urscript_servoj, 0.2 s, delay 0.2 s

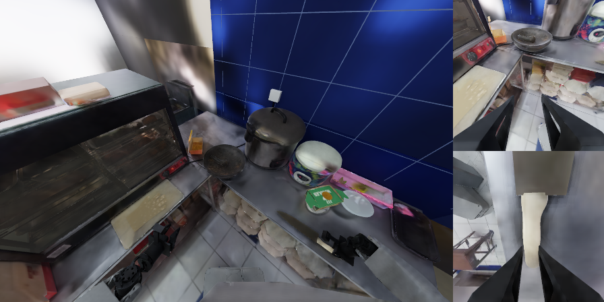R joints 38 -47 -5 96 19 -34 53, 234 -518 24, 0 2 -100, 77 -64 -1, 26. L joints -59 55 4 -126 39 0 -9, 306 310 214, 81 -29 -50, -34 -94 0, 49. Torso joints -38. Base. Camera 157 61 892, 69 0 -72, 0 -100 0
servoj([0.6625, -0.8237, -0.0941, 1.6819, 0.3332, -0.6001, 0.9252]) # right
rq_move(181) # right
servoj([-1.0272, 0.9531, 0.0645, -2.1910, 0.6761, -0.0056, -0.1656]) # left
rq_move(117) # left
set_torso([-0.038])
set_base([0.000, 0.000, 0.0000])

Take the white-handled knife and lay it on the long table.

servoj([0.6505, -0.8165, -0.0998, 1.6760, 0.3591, -0.5987, 0.9375]) # right
rq_move(128) # right
servoj([-1.0277, 0.9350, 0.0678, -2.1913, 0.6666, 0.0044, -0.1540]) # left
rq_move(114) # left
set_base([0.000, 0.000, -0.0002])
